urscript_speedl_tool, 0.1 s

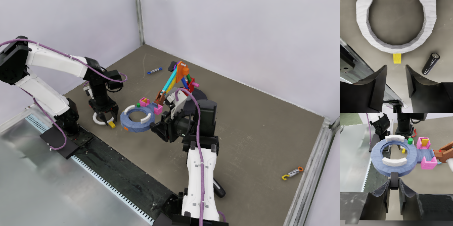R -48 566 471, -82 19 54, 57 14 81, 16. L -266 738 650, -3 100 1, 77 2 64, 38. Camera 776, 0 73 68, 100 1 0

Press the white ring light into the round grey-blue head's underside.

speedl(in_tool([0.000, 0.000, 0.000, 0.00, 0.00, 0.00]), a=5) # right
rq_move(255) # right
speedl(in_tool([0.003, -0.004, 0.028, 0.00, 0.00, 0.00]), a=5) # left
rq_move(141) # left
